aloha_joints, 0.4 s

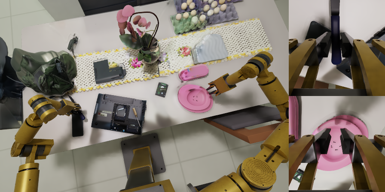R joints -38 12 51 -94 82 105 102, 413 -565 105, 0 0 -100, -97 -26 0, 19. L joints 21 72 -38 -73 -61 113 -80, 480 315 68, -3 -1 -100, 38 -93 0, 18. Camera 300 -98 1052, 18 -4 -98, -22 -98 0
[0.373, 1.254, -0.671, -1.279, -1.060, 1.971, -1.399, 0.20, -0.661, 0.204, 0.897, -1.640, 1.438, 1.838, 1.776, 0.21]

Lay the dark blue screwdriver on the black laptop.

[0.279, 1.602, -0.447, -1.036, -1.082, 1.816, -1.364, 0.00, -0.662, 0.211, 0.896, -1.646, 1.434, 1.838, 1.788, 0.23]
